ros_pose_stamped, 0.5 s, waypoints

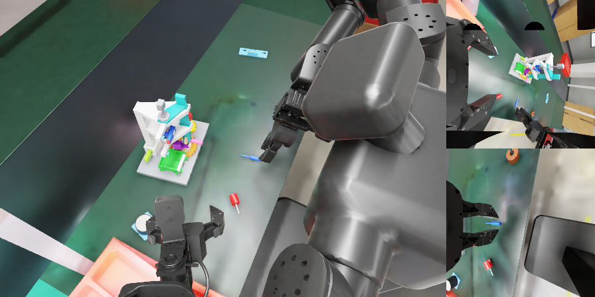R 219 -177 53, 26 6 -96, -24 97 0, 35. L 297 136 190, 40 -58 -71, -82 -57 0, 108. Camera 101 321 886, 25 -46 -85, -88 -47 0
right_pose: {position: {x: 0.2192, y: -0.1765, z: 0.0527}, orientation: {x: -0.118, y: 0.984, z: 0.017, w: 0.132}}
right_gripper: {position: 0.0349}
left_pose: {position: {x: 0.2970, y: 0.1362, z: 0.1901}, orientation: {x: 0.821, y: -0.426, z: 0.338, w: 0.177}}
left_gripper: {position: 0.1078}

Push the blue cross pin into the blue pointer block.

right_pose: {position: {x: 0.2218, y: -0.1755, z: 0.0315}, orientation: {x: -0.119, y: 0.984, z: 0.015, w: 0.128}}
right_gripper: {position: 0.0358}
left_pose: {position: {x: 0.2967, y: 0.1360, z: 0.1901}, orientation: {x: 0.820, y: -0.426, z: 0.338, w: 0.177}}
left_gripper: {position: 0.1077}
